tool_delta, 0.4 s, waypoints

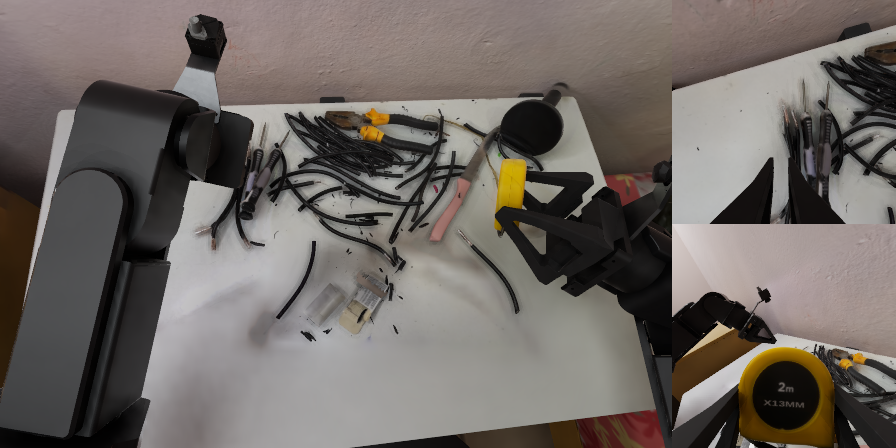R 203 322 155, -88 -4 48, 43 40 81, 62. L -94 387 232, 9 88 47, 98 0 -19, 11. Camera 459, 9 93 35, 100 -10 0

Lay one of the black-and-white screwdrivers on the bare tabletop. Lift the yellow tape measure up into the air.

R498456536520538510460 L510547530494500511508
